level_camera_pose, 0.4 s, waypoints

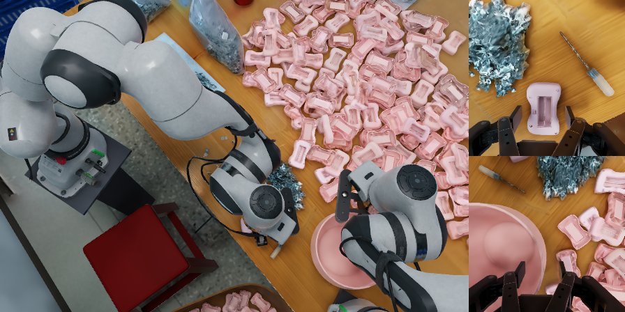R 329 1002 155, 1 100 1, 18 -1 98, 57. L 61 1106 136, 0 100 0, 17 0 -99, 70. Camera 1125, 0 96 30, 100 0 0
R582751289501600501518499598057 L515777284500600500517500401070

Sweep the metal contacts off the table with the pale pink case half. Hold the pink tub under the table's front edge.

R582755289501600500517500599057 L516776284500600500517500401070
